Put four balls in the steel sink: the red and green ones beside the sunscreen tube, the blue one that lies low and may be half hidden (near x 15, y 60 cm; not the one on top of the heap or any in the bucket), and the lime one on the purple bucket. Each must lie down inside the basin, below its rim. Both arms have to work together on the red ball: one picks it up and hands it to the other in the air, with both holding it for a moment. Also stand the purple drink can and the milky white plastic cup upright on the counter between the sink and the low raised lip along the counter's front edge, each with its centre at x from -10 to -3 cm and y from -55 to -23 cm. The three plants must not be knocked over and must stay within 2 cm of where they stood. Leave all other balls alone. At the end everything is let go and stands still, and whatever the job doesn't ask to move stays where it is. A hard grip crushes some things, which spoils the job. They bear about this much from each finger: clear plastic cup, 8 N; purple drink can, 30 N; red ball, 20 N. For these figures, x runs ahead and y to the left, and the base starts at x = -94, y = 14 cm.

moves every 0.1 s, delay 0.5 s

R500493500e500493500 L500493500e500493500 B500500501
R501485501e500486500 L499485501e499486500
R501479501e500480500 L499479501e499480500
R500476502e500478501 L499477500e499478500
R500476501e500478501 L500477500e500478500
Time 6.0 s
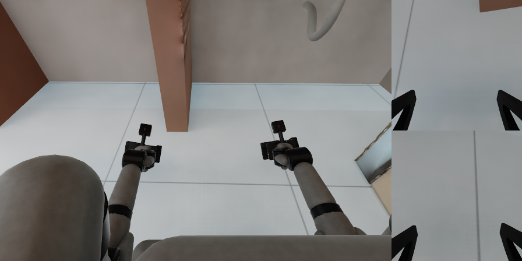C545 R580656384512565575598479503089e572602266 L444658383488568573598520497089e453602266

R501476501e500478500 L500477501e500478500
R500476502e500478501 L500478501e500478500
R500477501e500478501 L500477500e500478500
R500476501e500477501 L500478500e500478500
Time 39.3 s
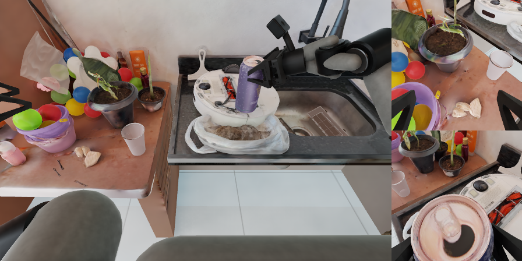C544 R541570376428548550557500582066e602578279 L391576354558547567575501434089e409569245

R559508497499506500500 L527527498501502497500
R559509495499506500500 L527527498501502497500
R559510494499506500500 L527527498501502498500
R559510494499506499500 L527526498501503498500
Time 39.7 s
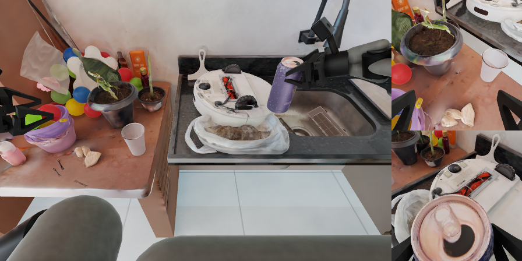C544 R564572377432548555563500578066e608578271 L399584354560545566573501432089e410574241

R560511494499506499500 L526526498500503498500
R561512493499507499500 L526526498500502499500
R561513492500508499500 L526525498501502499500
R558515491500508499500 L527526498501502498500
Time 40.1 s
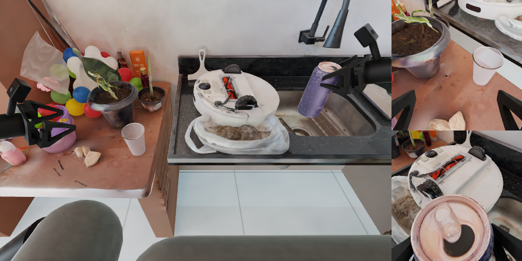C544 R592575376437548562571501571066e612577263 L411595354563542565571501430089e413579238

R558517491499508500500 L526526498501502498500
R557520491499508500500 L522521498
R555522491500508499500 L517516499501502499500
R546524493500507499500 L510508500
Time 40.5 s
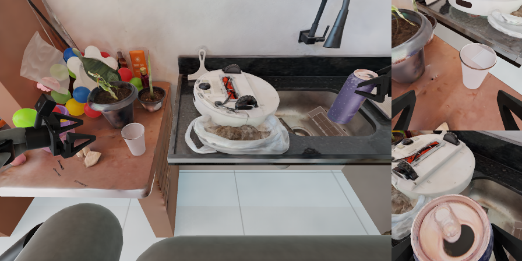C544 R618581373445548568578501563066e614576259 L421605353567540563569501427089e415583236

R537527495500507500500 L505502500
R520524498500504500500 L501498501
R507519501
R499516504
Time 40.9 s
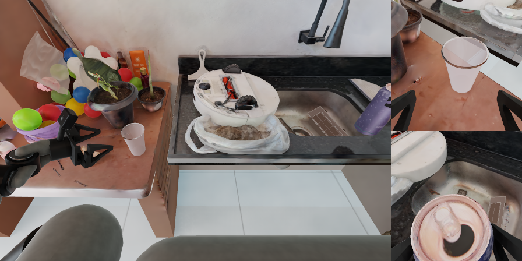C544 R643590369454548574585502552066e614576258 L430614353569538562567500426089e417585234

R500514503
R499511502
R499510500
R499510500
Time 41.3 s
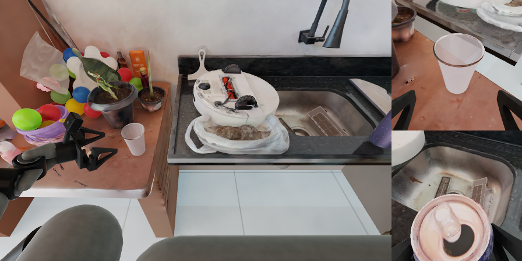C544 R653601366458549576588502547066e614575260 L431616352570538561566499425089e417586234

R498510500
R498510499
R498510499
R498509499
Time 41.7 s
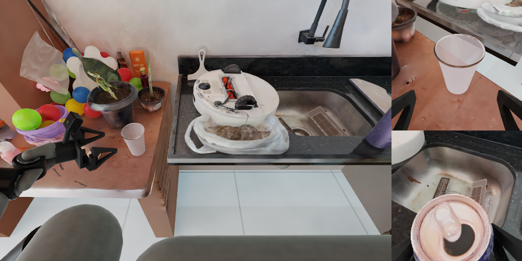C544 R654601367458548577588500548066e613576261 L431616353569538561566499425089e417586234

R498509499
R498509499
R498509498
R498509498
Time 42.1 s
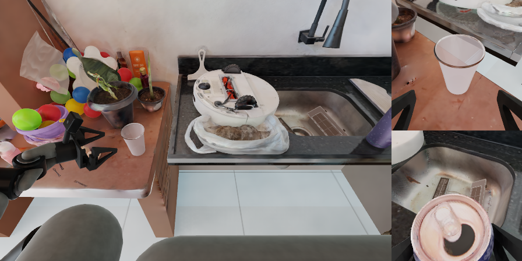C544 R654601368459548578588500547066e613576261 L431615353569538561566499425089e417586234

R498509498
R498509498
R498509498498500501525 L508503506
R498509498498500501525 L515507512500501500500
R499503499500501501515 L523510516499503500500
R502491502 L524509520500503501500
R502489503 L521507520
R500492502 L517506519
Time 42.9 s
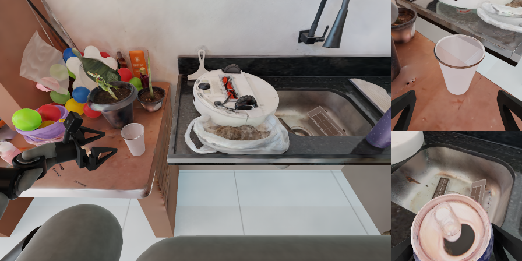C544 R653603368459549577588500547075e613576261 L432616354569538562567500426089e417586236

R500495501 L513505515
R500496501 L511505512
L505502507500500500495
L501500502499500500495
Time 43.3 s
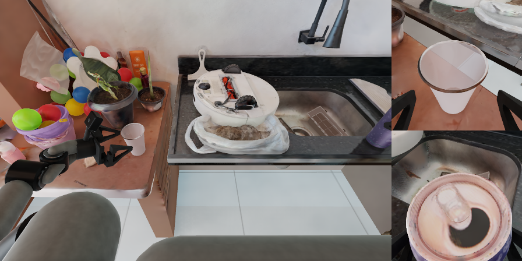C544 R653607367459550576588502547089e613577261 L441621360571538559564499423089e417586242

L498500500499500500495
L498501499499500500495
L499501499499500500495
L499501499499500500495
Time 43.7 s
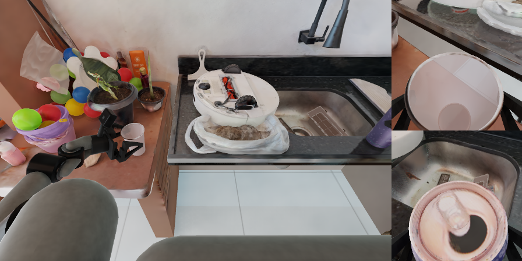C544 R653606367459549577588501547089e613577261 L447623365571538559563500423087e417586247

L499501499499500500495
L499501499499500500495
L500500499500500500495
L500500499500500500495
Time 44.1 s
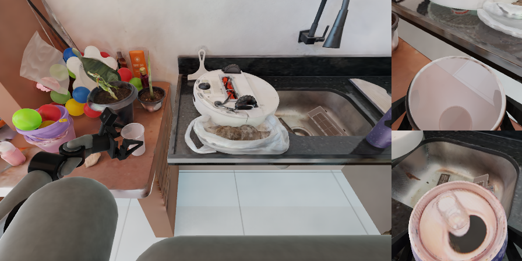C544 R653605367459549577588501547089e613577261 L447622366571538559563500423079e417586248

hold
hold
hold
R505493490 L499496499500500500495
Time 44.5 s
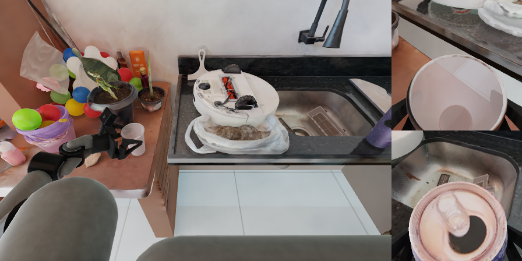C544 R653605367459549577589501547089e613577261 L447623366571539559564500423072e417586248

R510487481 L498494498500500500509
R511484472499499499500 L496490496
R508483469499498499500 L496486495
R498479470502497498500 L514473499500505500500
R489477472504496498500 L533462502499509500500
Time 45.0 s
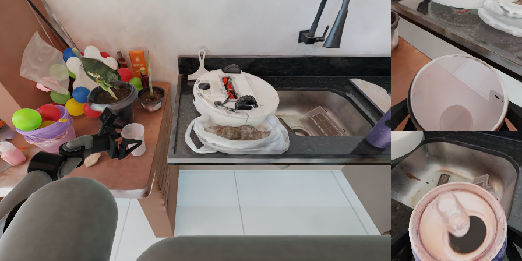C544 R654604367459548578589501546089e613577259 L447623365571538559564500423071e417586247

R480476475505495497500 L547456507501510500500
R478478476505495497500 L552459510501509500500
R476479477505495498500 L555468509500507500500
R478476477505495498500 L555469509501506500500
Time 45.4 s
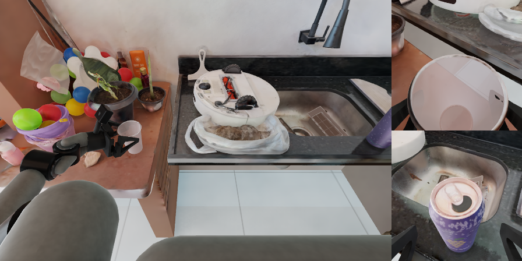C544 R658594355460547579589497546089e613579252 L447618364571539558563499423071e416584248

R478474477506495497500 L558469508502505500500
R478474478506495497500 L559472507502504500500
R481480481505496498500e494503482 L561475506502504500500
R486486485504497499500e497500484 L561477506502504500500
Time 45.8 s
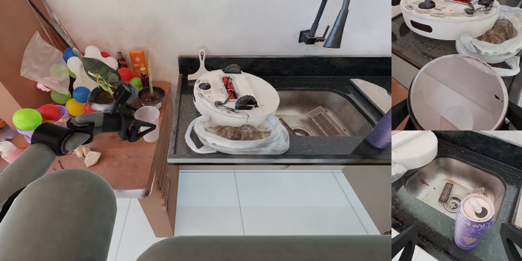C544 R650580346458542581585487551089e610583243 L467604367579540548553498415071e415581255

R494497493 L562480505503503499500
R497499499 L563483503503503499500
L564488502501503499500
L562489503501502499500
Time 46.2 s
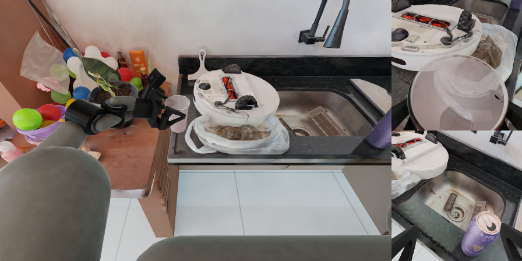C544 R642568338455535582581478554089e607587237 L492595369582540542546498411071e419581266

Re503494494 L563491502502502499500
Re503493493 L564493500501502500500
L564496500501502500500
R502500500 L564494500
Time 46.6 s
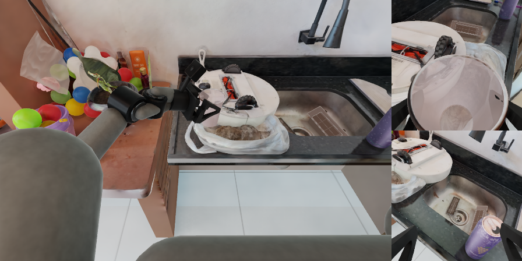C544 R640567336454534582581478555089e607587234 L518591369584539538541499409071e430584278

L565496499501501499500
L566498497
L565499497
L565500496501501499500
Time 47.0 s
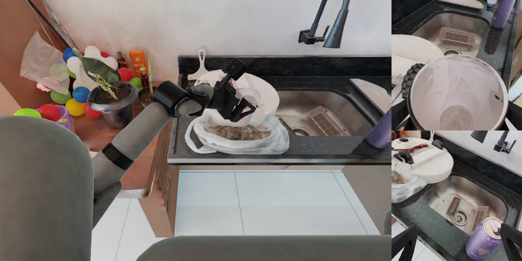C544 R640567336454535582580477555089e607586232 L543591369585540535539499408071e445586288

Re503494495 L565502496
Re503494495 L565503495
L563509494
L562512493
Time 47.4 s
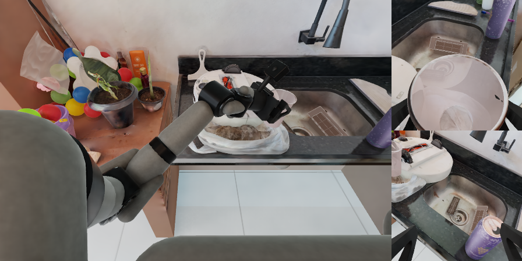C544 R640568336454535582580477555089e607586232 L568593368585540534538499408071e464587295

L551522493500499499500
L542526494500498499500
L524524497
R500498500 L511519497
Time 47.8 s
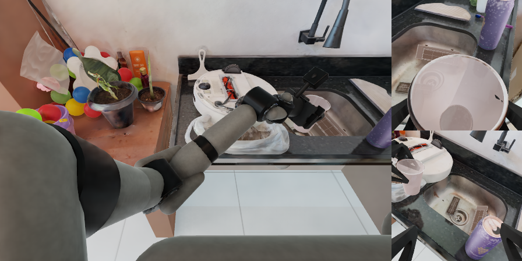C544 R640568336454535582580477555089e608585231 L593598367585540534537500407071e483584298

L504514500
L503513500
L501506501
hold
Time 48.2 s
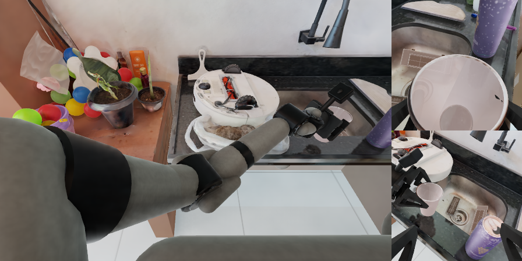C544 R640568336454535582580477555089e608585231 L609610365585540535539499408071e498581297

hold
hold
L500501500500500500520
L500501500500500500520
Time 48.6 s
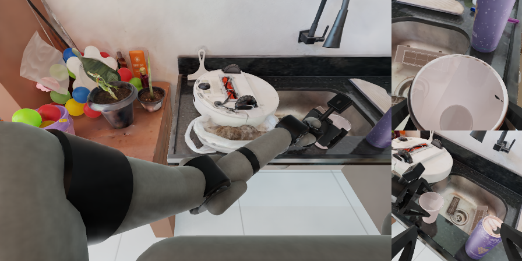C544 R640568336454535582580477555089e608584231 L610614365585538536539500408071e500581296

L500499500500500500512
L501497500
L501497500
L501497500
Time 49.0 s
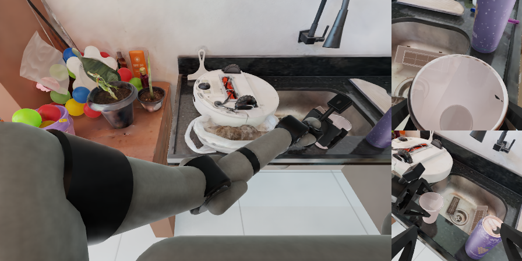C544 R640568336454535582580477555089e608584231 L610615365585539536539500408078e500581296

L500497500
L490493496
L480489492
L465490487499499501500
L454491487499497503500
L444485495499494504500
L438482501498493505500
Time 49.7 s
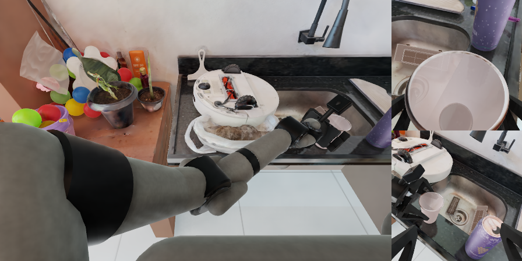C544 R640567336454535582580477555089e608584231 L610612365585538536539500408089e497583295

L433484509498492506500
L431486516498491506500
L432488516498492505500
Re502495496 L433488516499492505500
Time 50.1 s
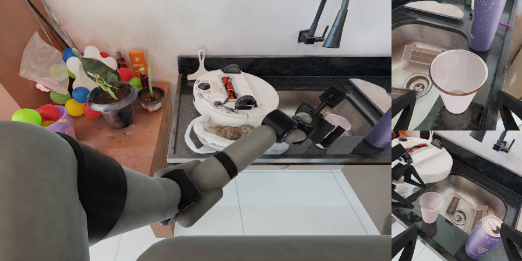C544 R640567336454535582580477555089e608584231 L594604360584539538541499409089e484589293

Re502495496 L433489515499492505500
L434489513499493505500
L434490513499493505500
L435490512499494505500
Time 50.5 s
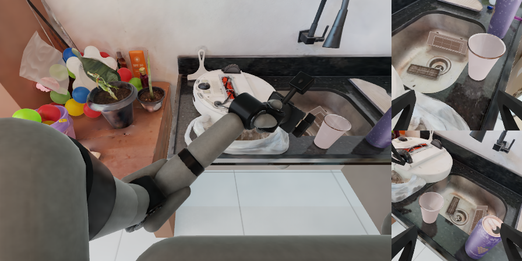C544 R640567336454535582580477555089e608584231 L568596365577545545551499414089e468591292

R488500506500498500500 L435489511499493504500
R477500513501496499500 L435489510499493505500
R458500523503492499500 L436489509499493505500
R448501528504491499500 L435491508498493505500
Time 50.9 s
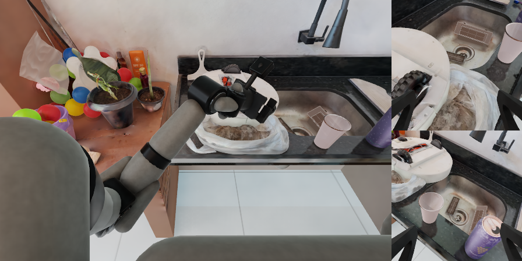C544 R640567336454535582580477555089e609583230 L541590372569549553560501420089e454590290

R440497531505490498500 L435489507499493505500
R439496531506490498500 L435490505499492505500
R438498530505490499500 L435490503499492505500e467479485
R437497529505490499500 L436490502499492504500e467477483
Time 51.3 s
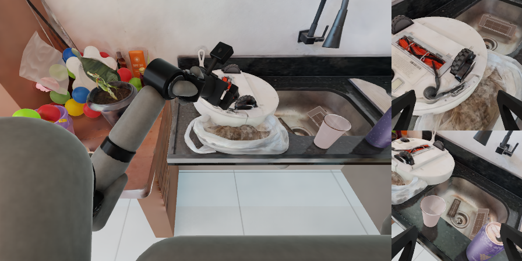C544 R632568340451534580578475558089e609584231 L514583377560553560568505427089e441587287

R437495528506491499500 L434488502500491505500
R436495527506491499500e506494523 L432488502500490506500
R435496524506491499500e507491525 L435490499499491505500
R436495523507492498500 L435489497499491505500
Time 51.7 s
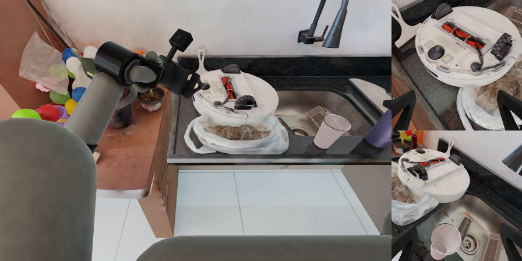C544 R608569353441530575569470566089e610584235 L487577380550556566576508436089e430581282

R436494520507492498500 L435488495500491505500
R434495518506492498500 L435488495500490505500
R434493515507493498500 L435489494500490505500
R434491512508493498500 L437488493500490505500e485481481
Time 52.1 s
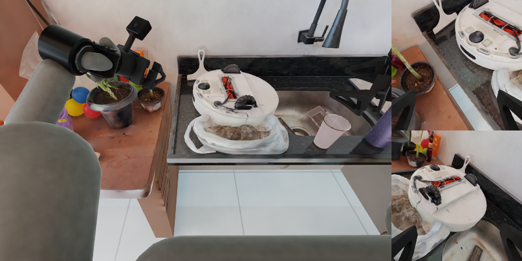C544 R585569363433525570561466571089e612582242 L463571382538557573583514445089e420574276

R433490508509494498500 L441488493500491505500
R433489505509495498500 L447489493500492504500
R432492501509495498500 L461493494500494503500
R433494500509496499500 L473496496500495503500
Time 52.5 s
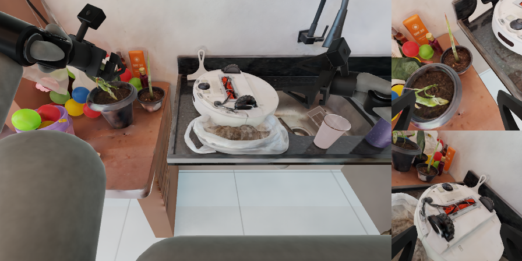C544 R558571371426521564553460575089e615577254 L436564380524557578589520458089e414569269

R438497499508497499500 L488499498
R443499499507497498500e475507525 L496499499
R459499500506498498500e482501520
R473497500505499499500
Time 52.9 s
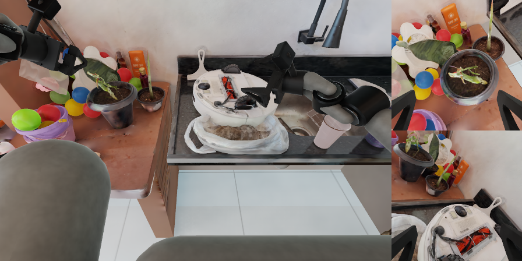C544 R527571374421518558543449575089e609577269 L410558377509557582592526472089e409563263

R490497503
R496500501
hold
hold
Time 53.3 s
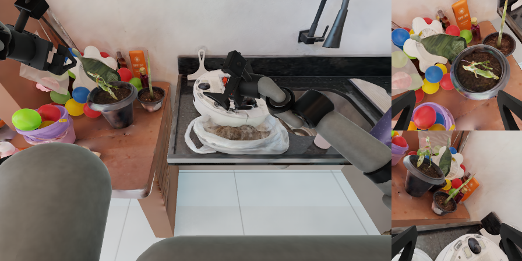C544 R503573371417515555537441572089e600581277 L408558377507557582592527473089e409563262

hold
hold
B506499500
B511498500
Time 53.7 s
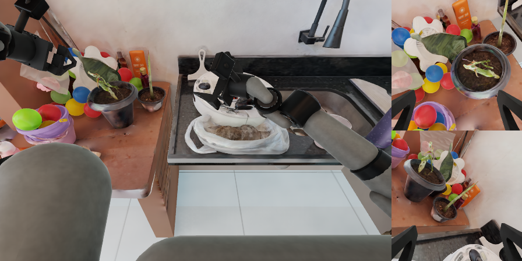C544 R501572372418514555537439570089e598582280 L408558377507557582592527473089e409563262

B515497500
B518496499
B519495500
B519495500
B519495500
B519496500
B519496499
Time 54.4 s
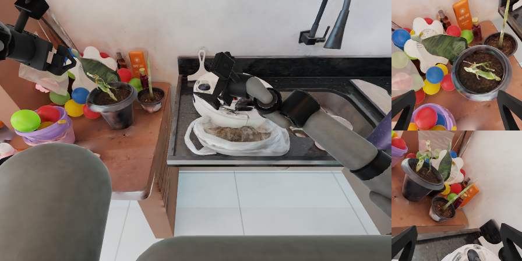C544 R502570371418513556538439569089e598580278 L408557377507557582592527472089e409561261

B519496499
B519495500
B519495500
B519495500
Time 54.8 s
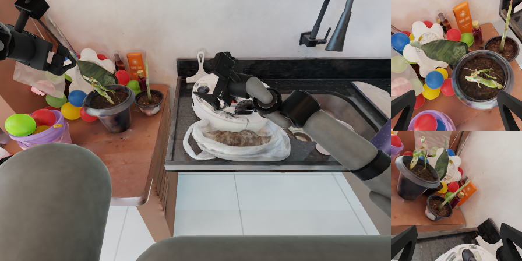C545 R506570370418513556537439570089e603580277 L413557374507557582592527473089e414561259

B519496500
B519496499
B519496499
B519495500
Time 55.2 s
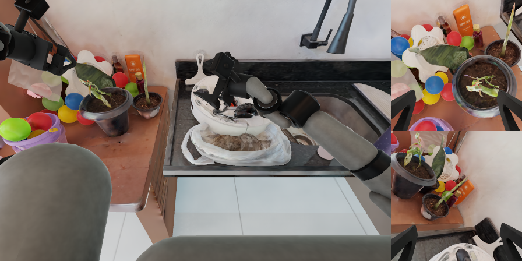C545 R504565373419514557539439569089e599575278 L411552379508557582592527471089e410556264

B518495500
B518495500
B518495500
B519496499
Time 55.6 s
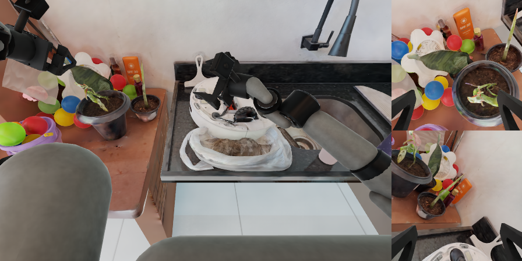C545 R504568377418514556537439570089e602578285 L411554382507557582592527473089e413559266

B519496500
B519496500
B519495500
B519495500
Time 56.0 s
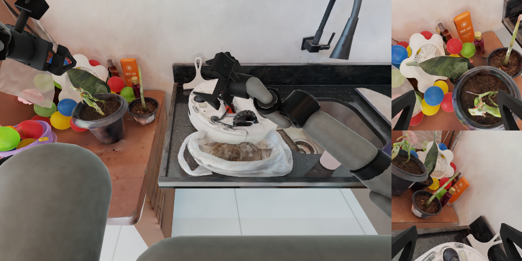C544 R502568375419514557538439569089e597578281 L409555381508557582592527472089e408559266

B519495499
B519495499
B519496500
B519496500
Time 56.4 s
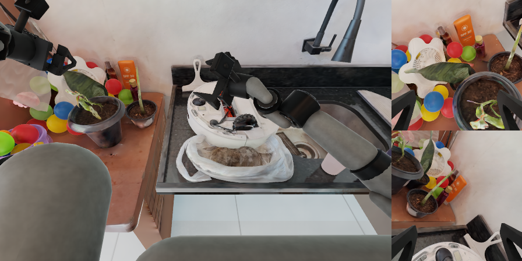C545 R503570370418514556537439570089e600580278 L410557375507557582592527473089e411561260

B519496500
B519495500
B519495499
B519495500
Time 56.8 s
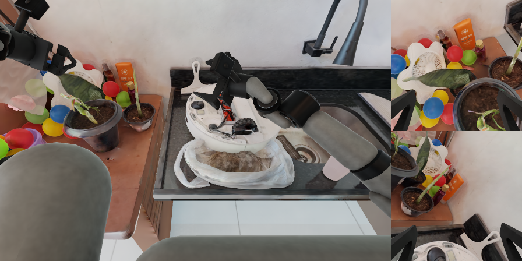C545 R502571371418514556537439570089e599581278 L409557376507557582592527473089e410561261

B519496500
B519496500
B519496500
B519495499
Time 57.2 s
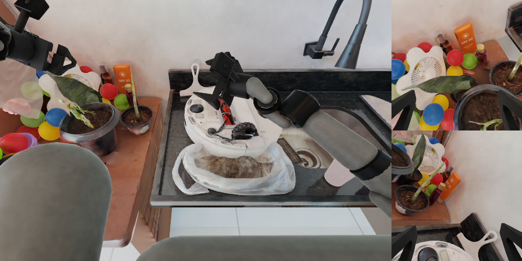C545 R504569368419514556538439569089e600579275 L411555374508557582592527472089e411560259

B518495499
B519495500
B519495500
B519496500
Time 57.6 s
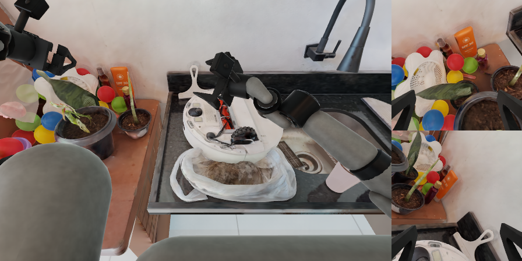C545 R500571369418514556537439570089e597581276 L407558373507557582592527473089e408562258

B519496499
B519496499
B519495500
B519495500
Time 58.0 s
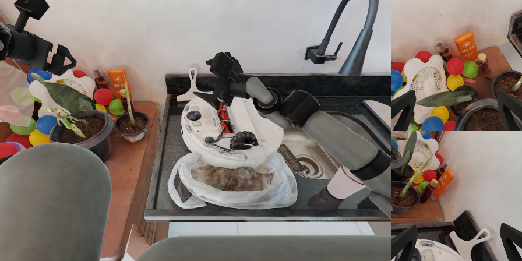C545 R502568371418514556538439570089e599578278 L409555376507557582592527473089e410559261

B519495500
B519495500
B518496500
B518496499
